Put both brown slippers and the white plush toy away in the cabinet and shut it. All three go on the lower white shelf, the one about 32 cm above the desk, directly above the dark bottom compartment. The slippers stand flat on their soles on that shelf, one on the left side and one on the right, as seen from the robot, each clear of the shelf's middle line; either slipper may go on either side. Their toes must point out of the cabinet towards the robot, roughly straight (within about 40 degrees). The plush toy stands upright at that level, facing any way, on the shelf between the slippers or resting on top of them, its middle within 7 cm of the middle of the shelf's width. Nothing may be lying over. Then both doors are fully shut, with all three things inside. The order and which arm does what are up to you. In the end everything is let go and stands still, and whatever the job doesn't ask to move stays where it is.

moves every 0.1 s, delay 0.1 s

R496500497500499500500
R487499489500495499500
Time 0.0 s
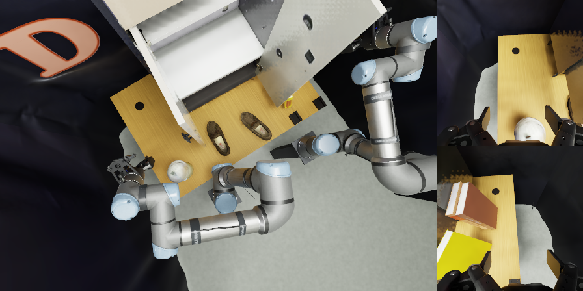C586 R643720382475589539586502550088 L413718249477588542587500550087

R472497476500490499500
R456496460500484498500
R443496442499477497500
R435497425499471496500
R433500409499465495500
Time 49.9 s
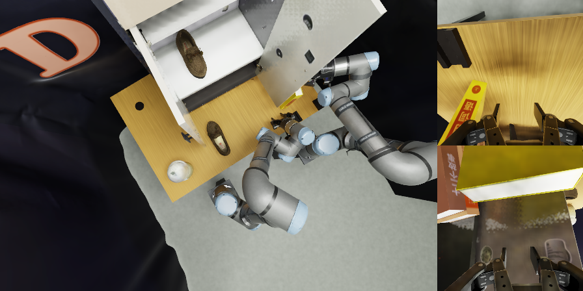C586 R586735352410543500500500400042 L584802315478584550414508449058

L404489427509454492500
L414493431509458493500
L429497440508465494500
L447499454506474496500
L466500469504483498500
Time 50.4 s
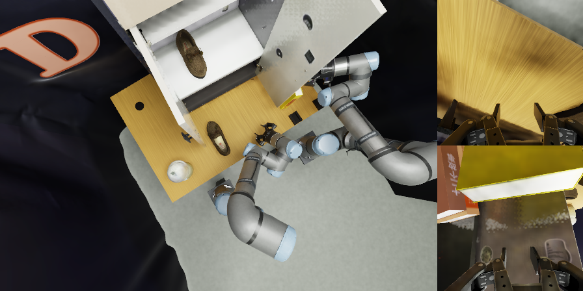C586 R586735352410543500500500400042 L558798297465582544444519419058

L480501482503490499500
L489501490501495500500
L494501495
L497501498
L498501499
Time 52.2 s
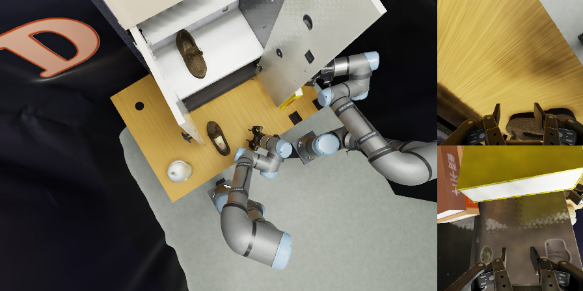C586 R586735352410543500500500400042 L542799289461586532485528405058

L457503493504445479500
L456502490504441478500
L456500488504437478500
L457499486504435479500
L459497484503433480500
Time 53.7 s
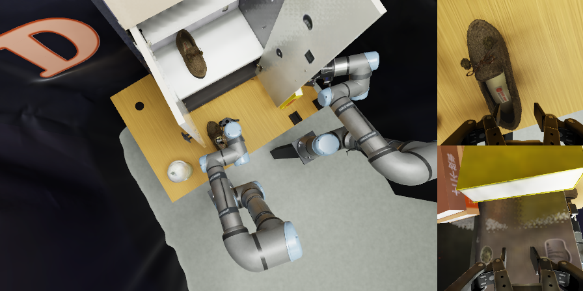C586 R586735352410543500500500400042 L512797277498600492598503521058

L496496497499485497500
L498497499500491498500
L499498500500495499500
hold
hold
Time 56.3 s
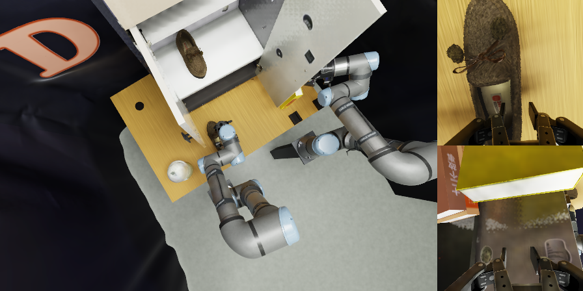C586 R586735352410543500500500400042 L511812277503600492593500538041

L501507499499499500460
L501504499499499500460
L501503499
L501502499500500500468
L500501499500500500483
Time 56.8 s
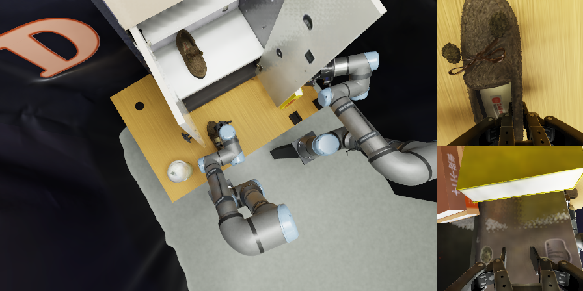C586 R586735352410543500500500400042 L511814277503600492592500538014

L500501499500500500489
L500501499500500500489
L500501499500500500489
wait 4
L500477501
L499454502
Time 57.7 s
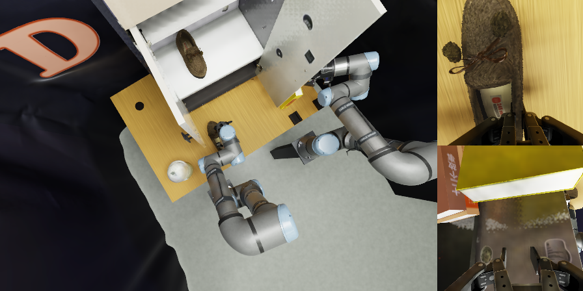C586 R586735352410543500500500400042 L511814277503600492592500538011

L499455502
L499463503
L499477502
L499487501
L499493501
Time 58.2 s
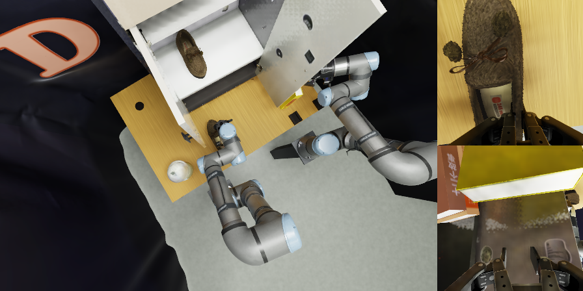C586 R586735352410543500500500400042 L511804277503600492592500538011

L499496501
L499497501
hold
hold
hold
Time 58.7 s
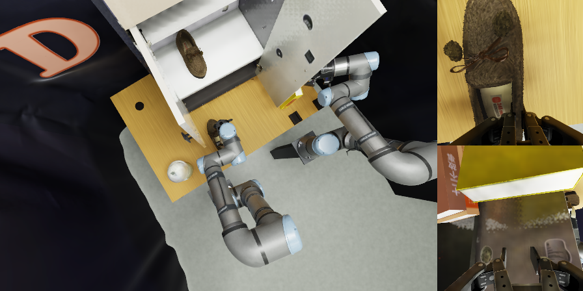C586 R586735352410543500500500400042 L511803277503600492592500538011

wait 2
L500500501500501500490
L499498504501505501490
L498493508503511502490
L496488513504518504490
L495481518506526507490
L494474523508532509490
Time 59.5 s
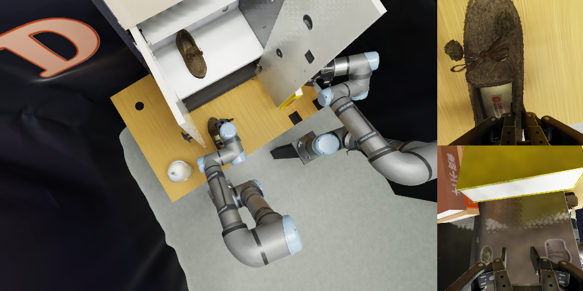C586 R586735352410543500500500400042 L511802278502600493594501533010

L493467527509539512490
L493461531509544514490
L494455534509548516490
L496449536508551518490
L498444537508553520490
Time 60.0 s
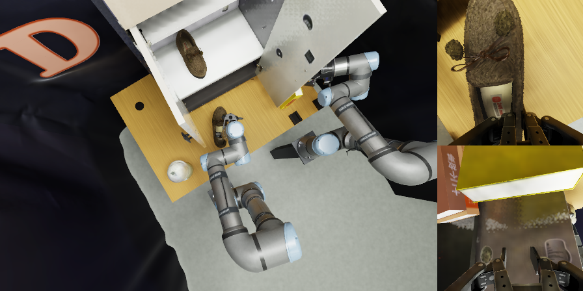C586 R586735352410543500500500400042 L509793286490599503599510496010

L500439537507554522490
L502436536507554524490
L504433534506552525490
L506432531505550526490
L507433528504547526490
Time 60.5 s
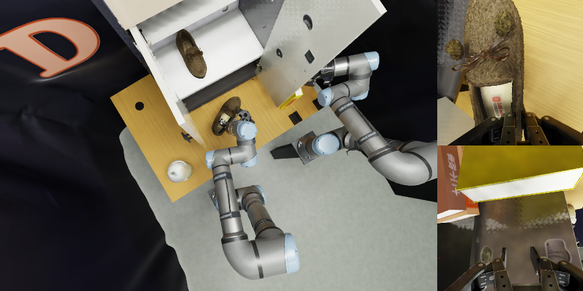C586 R586735352410543500500500400042 L508774298474594523574535443010

L508435525503543526490
L509439521502539524490
L509444517502533522490
L509451514502528519490
L507460510501522516490
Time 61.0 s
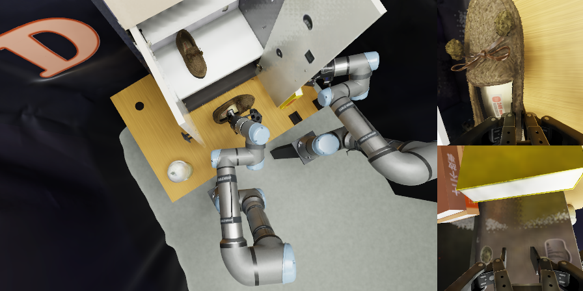C586 R586735352410543500500500400042 L510755305464585540532551420010

L506471507501516512490
L504481504501510508490
L503489502500506505490
L502494501500503502490
L501496501
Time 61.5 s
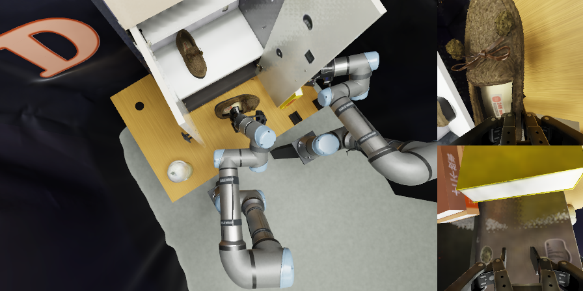C586 R586735352410543500500500400042 L512747307462580546512554417010

L501498500
L500499500
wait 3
L500498503500501501490
L500492510499503502490
L500482523498507504490
L499472538496511507490
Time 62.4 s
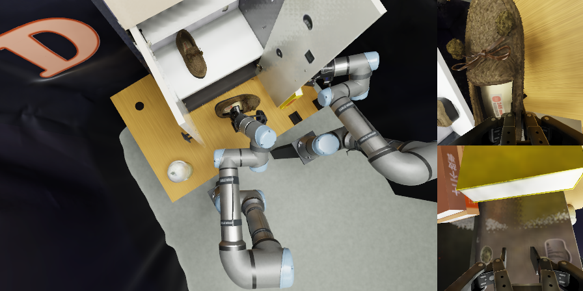C586 R586735352410543500500500400042 L512746308462580547510554417010

L499461553494516510490
L499453568492521513490
L499446582490525515490
L499442593489529518490
L499440602488531519490
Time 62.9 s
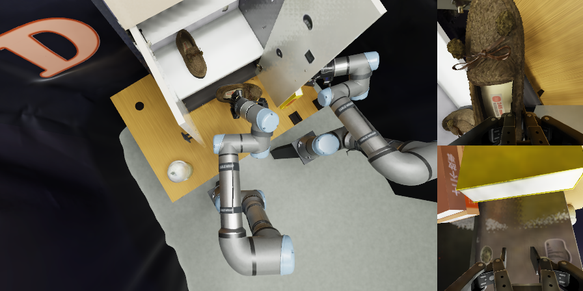C586 R586735352410543500500500400042 L512733325462579549490549413010

L499441608487533521490
L499444612486535522490
L500448614486536523490
L500454612486536524490
L500461609486535524490
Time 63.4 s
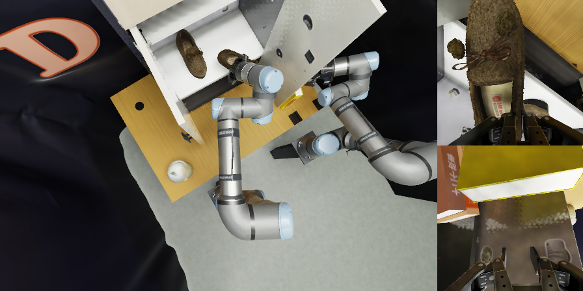C586 R586735352410543500500500400042 L511715357462577552451531418010

L500468602487534523490
L500476595488532522490
L501482585489529520490
L501488574490526519490
L501492562491522516490
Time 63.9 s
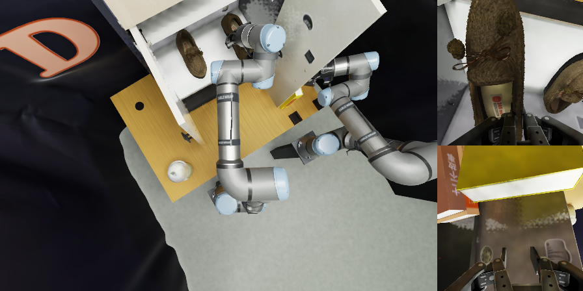C586 R586735352410543500500500400042 L511706385463575554423508436010

L501496549493518513490
L501499535495513510490
L501501523496508506490
L501502513498505504490
L501502507499502502490
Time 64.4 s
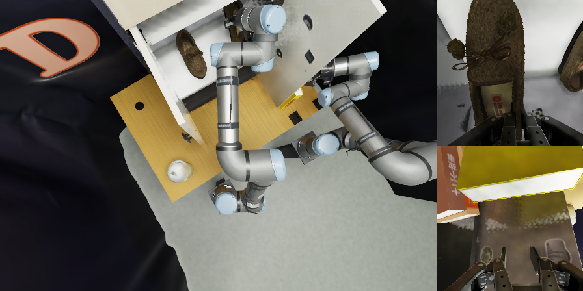C586 R586735352410543500500500400042 L511703401463574556412491453010

L501502504
L501502502
L501502502
L501502501
L501502501
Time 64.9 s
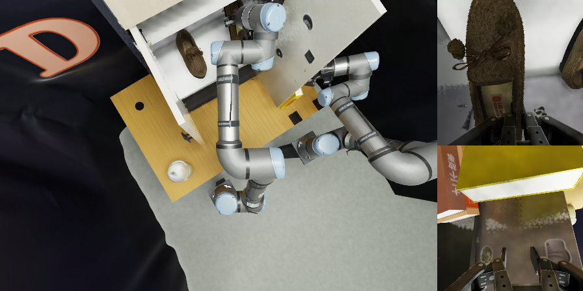C586 R586735352410543500500500400042 L511703402463574556412490454010

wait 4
L499506500
L499512501
L498517502
L498520503
L496519506500501499490
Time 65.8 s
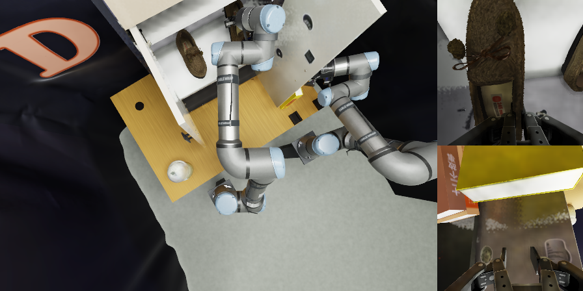C586 R586735352410543500500500400042 L511706403463574556412490454010

L494518509
L492517511
L491518513500502499490
L492516512
L492516512
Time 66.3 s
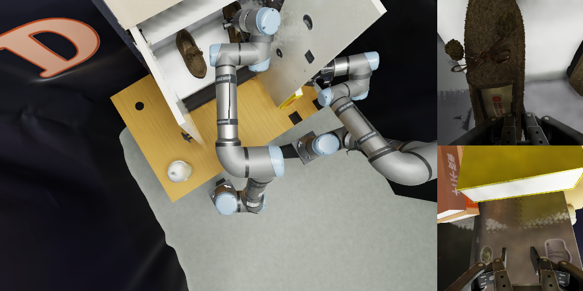C586 R586735352410543500500500400042 L510711405464574557411491455010

L492517512
L492518512500502499490
L492519513
L493517510
L494518510
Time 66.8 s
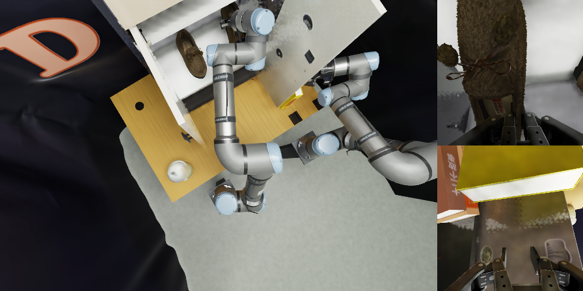C586 R586735352410543500500500400042 L508716409465574557410492456010

L494519509500501499490
L494520510
L493521510500501499490
L494518508
L494519508501501499490
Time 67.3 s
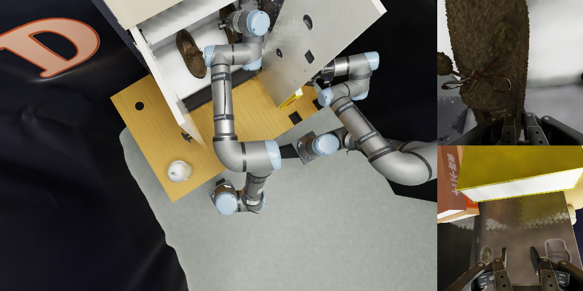C586 R586735352410543500500500400042 L506722412466574558410493457010

L495520508501502499490
L495521508
L495521508500502498490
L496518505
L497516504
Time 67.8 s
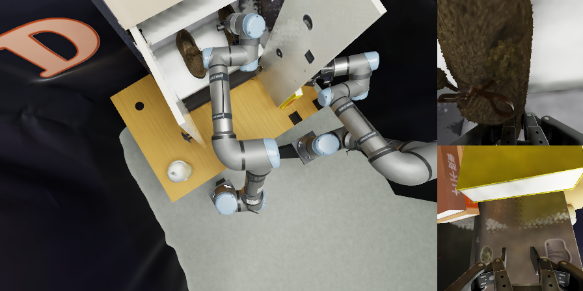C586 R586735352410543500500500400042 L505727414468574559409494459010

L498511502500500499532
L498508501500500500532
L498506500500500500532
L498505500499500500532
L499504500499500500525
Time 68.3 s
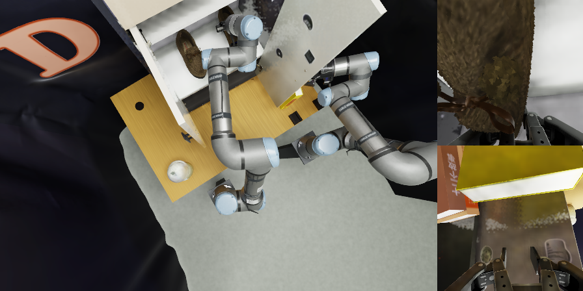C586 R586735352410543500500500400042 L504730415469574560409495459024

L499501500500500500510
hold
hold
hold
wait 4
L502483496
